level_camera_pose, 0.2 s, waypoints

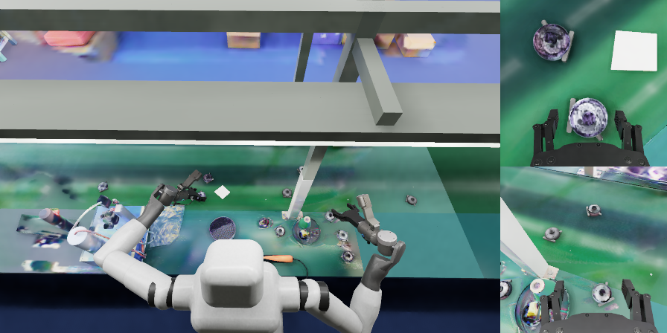R 405 1064 448, -30 57 77, 94 3 35, 72. L -269 1252 609, 37 83 43, 76 0 -65, 71. Camera 1282, 0 85 53, 100 0 0
R601766362470557577594503535072 L433813402537583543576500435071

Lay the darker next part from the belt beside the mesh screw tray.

L434808405533580550583500445072
